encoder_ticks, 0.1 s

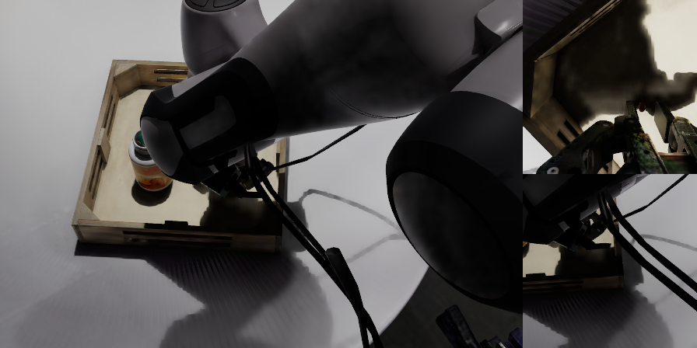R joints 10 35 -6 -112 8 143 72, 609 41 21, -2 0 -100, 95 30 -2, 24. Camera 160 278 806, 47 -30 -83, -54 -84 0
2159,2442,1985,770,2135,3678,2862,24

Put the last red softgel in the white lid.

2164,2437,1983,750,2139,3700,2875,24
